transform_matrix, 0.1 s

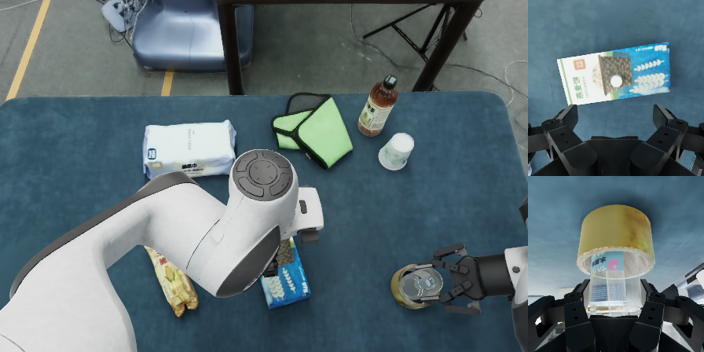R 255 -381 84, 0 77 -64, -100 1 0, 53. L 335 -51 174, 0 0 -100, -99 -10 0, 85. Camera 167 -51 885, 40 0 -92, -4 -100 -1
right matrix: -0.009 -1.000 0.004 0.255 -0.638 0.009 0.770 -0.381 -0.770 0.004 -0.638 0.084; gripper: 0.053
left matrix: 0.103 -0.995 0.001 0.335 -0.995 -0.103 0.003 -0.051 -0.003 -0.002 -1.000 0.174; gripper: 0.085

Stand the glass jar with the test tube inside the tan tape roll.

right matrix: -0.011 -1.000 0.007 0.255 -0.637 0.012 0.771 -0.381 -0.771 0.004 -0.637 0.084; gripper: 0.012
left matrix: 0.102 -0.995 0.001 0.335 -0.995 -0.101 0.004 -0.051 -0.004 -0.001 -1.000 0.174
